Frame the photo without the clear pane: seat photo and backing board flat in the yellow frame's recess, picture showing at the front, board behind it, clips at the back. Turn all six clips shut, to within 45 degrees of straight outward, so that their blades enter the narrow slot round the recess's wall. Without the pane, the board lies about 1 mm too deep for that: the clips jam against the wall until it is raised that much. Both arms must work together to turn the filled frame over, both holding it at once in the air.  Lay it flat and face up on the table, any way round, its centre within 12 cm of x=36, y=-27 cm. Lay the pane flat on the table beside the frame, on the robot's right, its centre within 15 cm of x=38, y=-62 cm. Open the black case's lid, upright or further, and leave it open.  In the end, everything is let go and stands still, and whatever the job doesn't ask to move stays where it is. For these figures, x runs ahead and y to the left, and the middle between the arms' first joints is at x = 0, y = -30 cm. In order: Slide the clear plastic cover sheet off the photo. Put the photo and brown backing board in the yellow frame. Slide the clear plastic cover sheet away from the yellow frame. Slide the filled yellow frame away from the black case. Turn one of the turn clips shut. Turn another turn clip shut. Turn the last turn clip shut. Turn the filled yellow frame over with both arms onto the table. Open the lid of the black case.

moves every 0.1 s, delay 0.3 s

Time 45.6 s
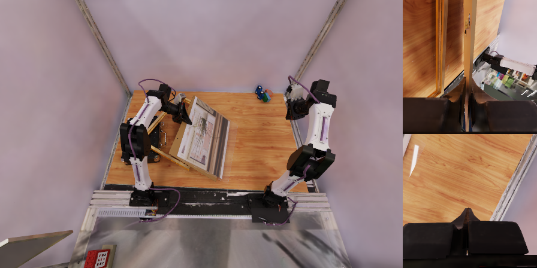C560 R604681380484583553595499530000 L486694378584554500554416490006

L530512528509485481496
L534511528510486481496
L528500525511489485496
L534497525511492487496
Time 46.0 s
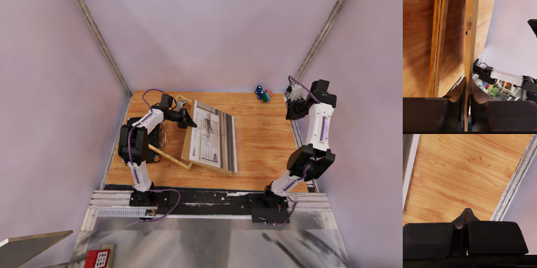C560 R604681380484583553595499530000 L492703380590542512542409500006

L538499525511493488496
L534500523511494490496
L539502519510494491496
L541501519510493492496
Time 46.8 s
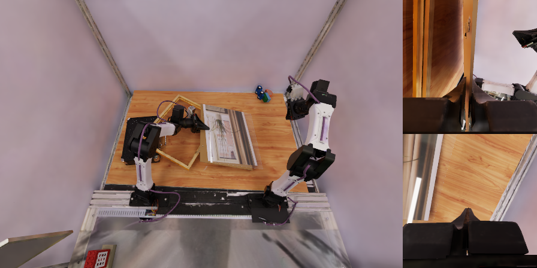C560 R604681380484583553595499530000 L511712382595524518524403503006

L541495522510492493496
L544492523509491493496
L538490524509491493496
L543490523509490493496
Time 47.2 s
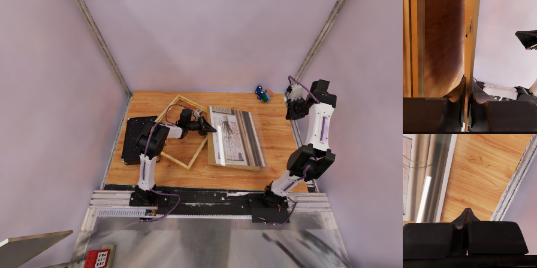C560 R604681380484583553595499530000 L521716381596521517520402503006

L545489522509490493496
L539488523509490493496
L543489522509490493496
L545490522508490492496
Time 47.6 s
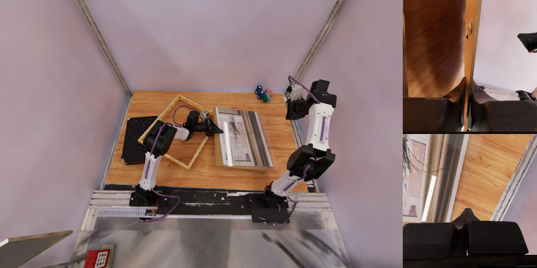C560 R604681380484583553595499530000 L531718381597518517518402503006

L539489523508490492496
L540491522508490492496
L537491520508490492496
L538490521508490492496
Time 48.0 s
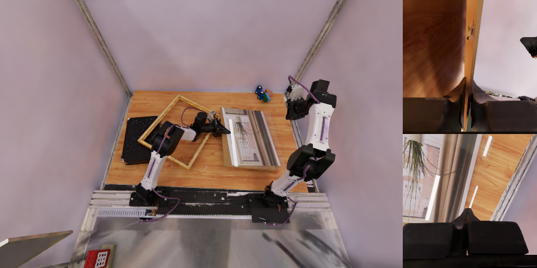C560 R604681380484583553595499530000 L542721381597516517516401502006

L529488520508490493496
L526488519507490493496
L522488519507490494496
L523490520507490494496
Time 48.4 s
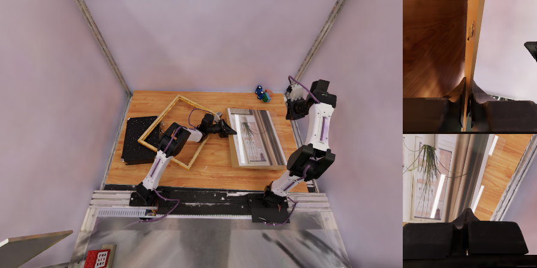C560 R604681380484583553595499530000 L551723381597514517514401501006

L522490519507490494496
L520490519507490494496
L518490518507490494496
L517491518507490494496
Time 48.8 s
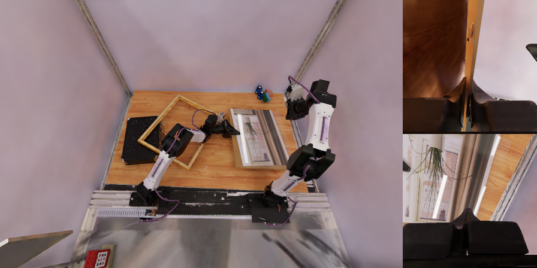C560 R604681380484583553595499530000 L556724381598513517513401501006

L517491518507490494496
L517491518507490495496
L514490518506490495496
L511489517506490495496
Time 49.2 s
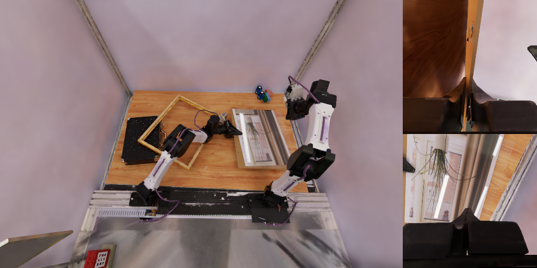C560 R604681380484583553595499530000 L559725381598512517512401501006

L509489517506490495496
L509489517506490495496
L509489518506490495496
L509489518506490495496
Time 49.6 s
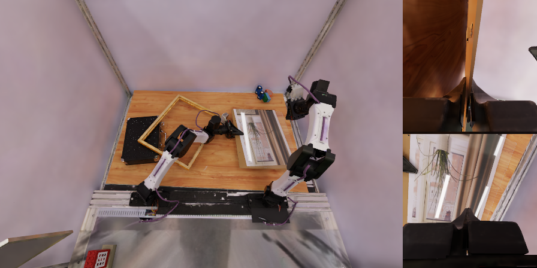C560 R604681380484583553595499530000 L561726381598512517512401501006

L508489517506490496496
L504488516506491496496
L501487515506492496496
L500488514505493497496
L499489512505495497496
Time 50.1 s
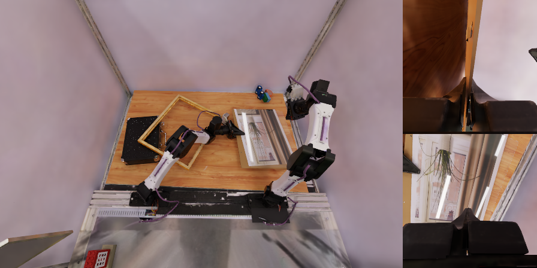C560 R604681380484583553595499530000 L563726382598511519511401501006

L499490508504497498496
L499491505504499498496
L500492501503501498496
L501493500503501498496
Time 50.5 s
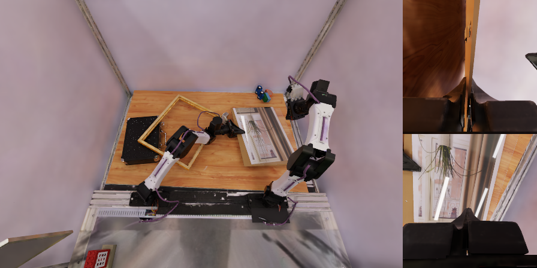C560 R604681380484583553595499530000 L563725384596509525510400499006

L501493499503501499496
L500494500
L500495499
L500496499
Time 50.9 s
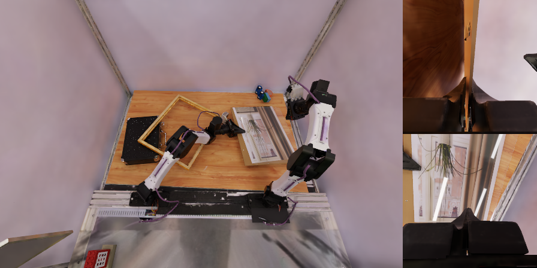C560 R604681380484583553595499530000 L564724385596508527509400498006

L500496500
L500496500
L500496500
L500497500
L500497500
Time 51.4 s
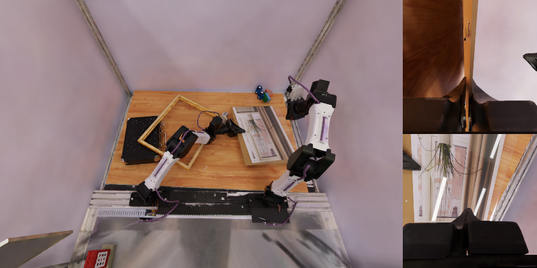C560 R604681380484583553595499530000 L564724385596507527509400497006

L500497500
L500497500
L500498500
L500498500
L500498499
L500498499
L500498499
L500498499
L499497499499502498496
L497497499499503496496
L497496500498505495496
L497496500499506495496
L499497500498508495496
L501501499498509496496
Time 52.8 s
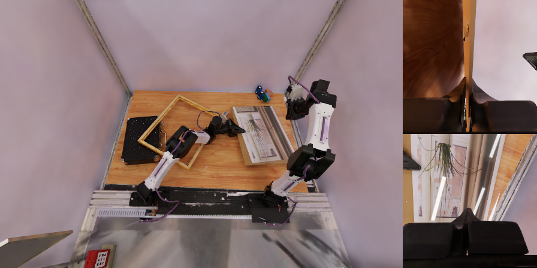C560 R604681380484583553595499530000 L563724385596507526508400496005

L502506498497510498496
L502513496496510500496
L502519495494508504496
L502523494493505507496
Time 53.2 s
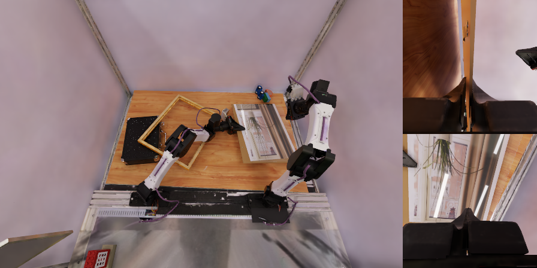C560 R604681380484583553595499530000 L563719387598502521504400493005

L501525494493503507496
L500524495494502506496
L500519496495502504514
L500516496496502502506
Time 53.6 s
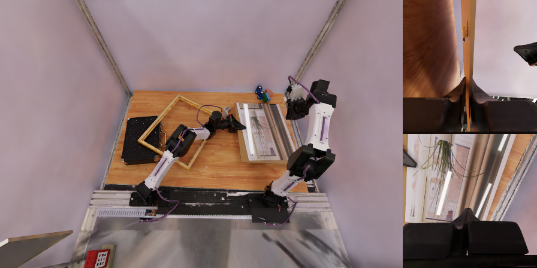C560 R604681380484583553595499530000 L564718387599502516503400493005

L501515496496502502500
L500517496496502502500
L500518496495501503500
L499519496495501503500
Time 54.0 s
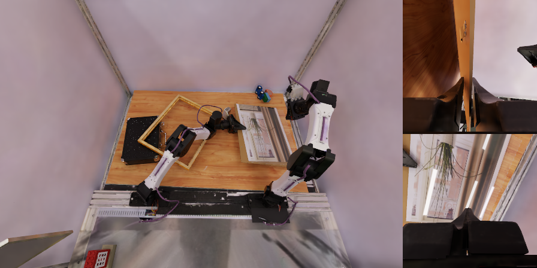C560 R604681380484583553595499530000 L564719386599504515505400494014

L499519497495500503500
L499518498496500503500
L496512499497500502500
L493505499
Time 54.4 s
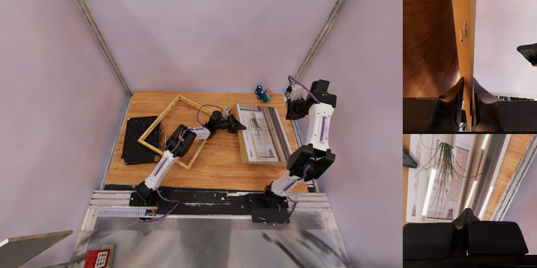C560 R604681380484583553595499530000 L564719386599504514505400493013

L491500499
L490500498
L490499499
L492495500
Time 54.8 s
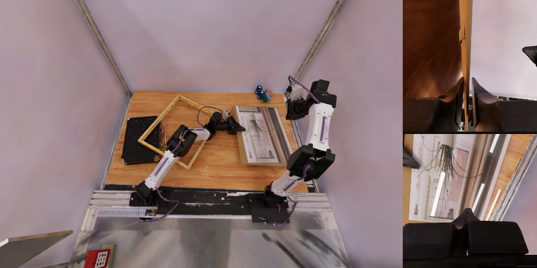C560 R604681380484583553595499530000 L563723386599506514506400496013

L494491501501499500487
L495491500501499499488
L496491500501499499493
L497488501
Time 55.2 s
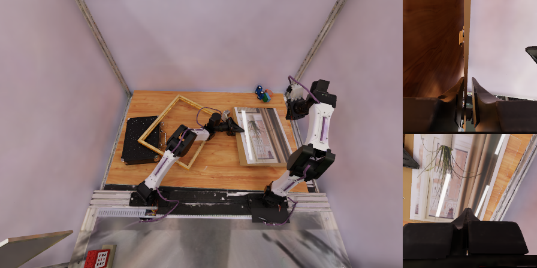C560 R604681380484583553595499530000 L562725385599507513508400498010

L499484502
L499483502
L500484502
L501485502
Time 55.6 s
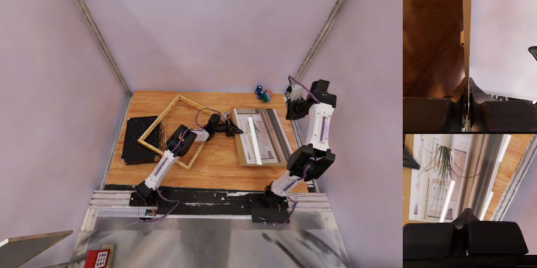C560 R604681380484583553595499530000 L561727385599509513509400498004

L502487501
L502491501
L502493501
L502494501
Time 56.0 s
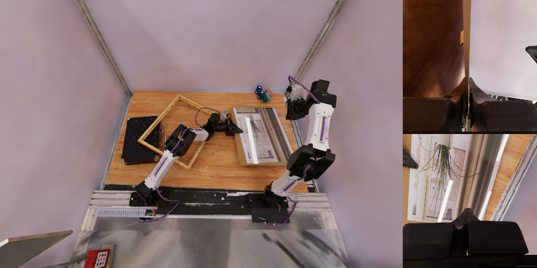C560 R604681380484583553595499530000 L560725385599508514508400498004

L502494501
L502494501
L502495501
L501495501
L501496501
L501496501
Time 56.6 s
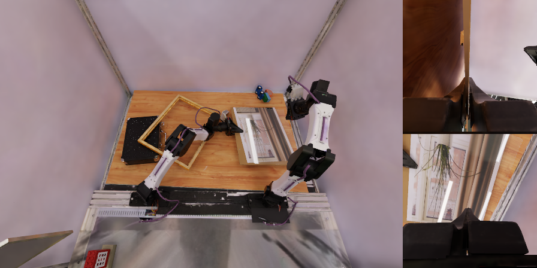C560 R604681380484583553595499530000 L560724385599508514508400499004

L501496500
L501496501
L501496501
L501497501
L501497501
L501497501
L500497501
L501497501
L501497501
L501497500
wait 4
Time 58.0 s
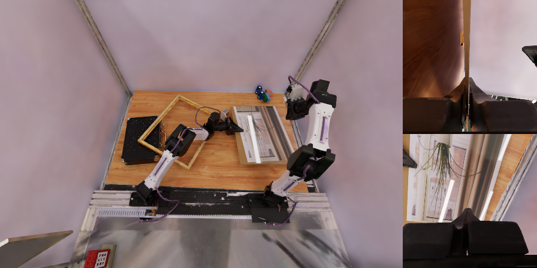C560 R604681380484583553595499530000 L561723386599507514507400497004

hold
L498501501499502501498
L496501502499504501498
L496501501499505502498
L495503500498507504498
L496511498497506507498
L497515496496505509498
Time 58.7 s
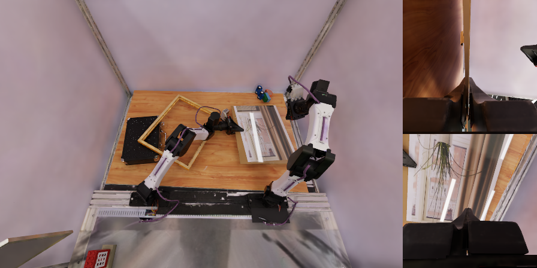C560 R604681380484583553595499530000 L561721386599505514506400496004

L497517494496504508498
L497516493496504507498
L497513493497504505514
L498510494498504504508
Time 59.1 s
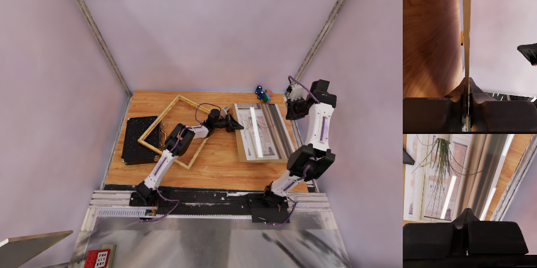C560 R604681380484583553595499530000 L561720388599507511507400495004

L498509494498504504506
L497514495497503505500
L497521495495501506500
L497523496495500506500
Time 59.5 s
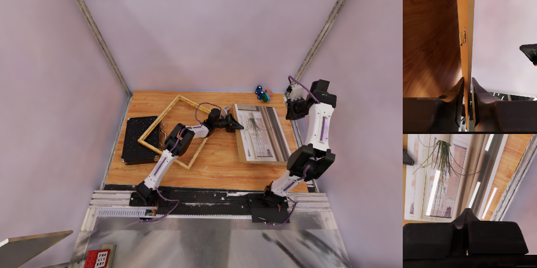C560 R604681380484583553595499530000 L561719387599508510508400495012

L496521498496494505500
L496518499498489503500
L496515500499483503500
L497506504502479500500
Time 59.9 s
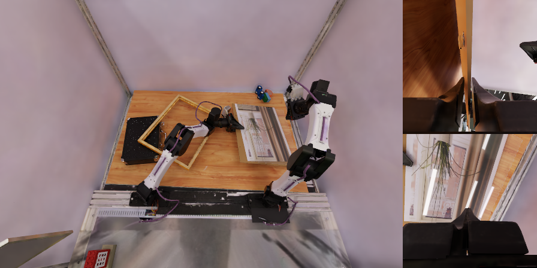C560 R604681380484583553595499530000 L560719386599509508510401494012

L501495505505478498500
L503490505506477497500
L503490505506477496500
L501494505505476496500
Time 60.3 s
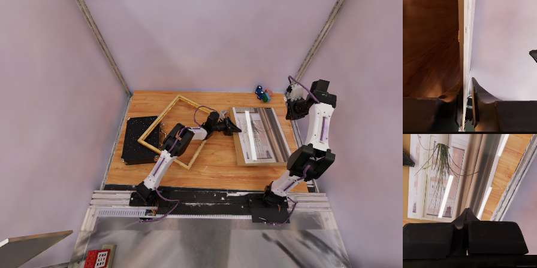C560 R604681380484583553595499530000 L558726386597516519516401498012

L501496506504481496500
L500496506502486496500
L500494507502491496488
L499494505501493496488
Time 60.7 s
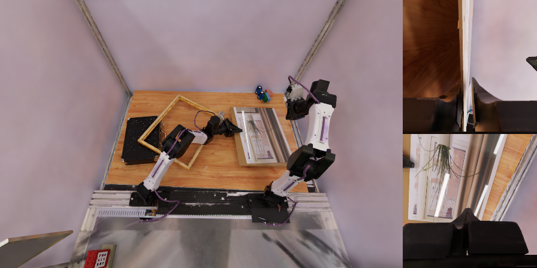C560 R604681380484583553595499530000 L559724386592515536517402496012

L499495503501494496493
L499496503501495497500
L499496503501495497500
L499496503501496498500
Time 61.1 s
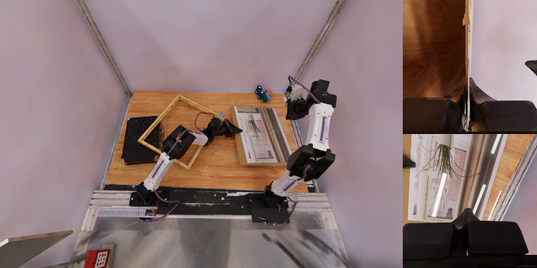C560 R604681380484583553595499530000 L559724387590514541517402495004

L499496503500497498498
L500495502
L501495501
L501495499
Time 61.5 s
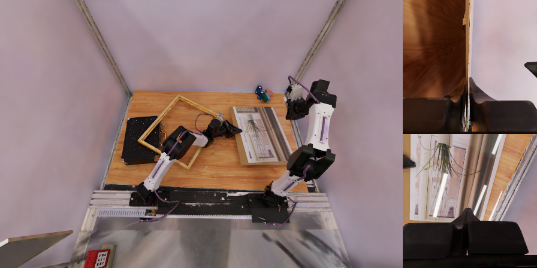C560 R604681380484583553595499530000 L559725387589513544516401496004

L501495498
L501495498
L501496498
L501496499
